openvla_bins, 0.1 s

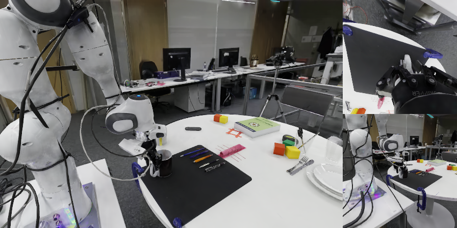R -86 239 787, 10 89 44, -75 -22 63, 48. Camera 578, -3 -93 -36

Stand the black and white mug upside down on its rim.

128 128 128 128 128 128 24
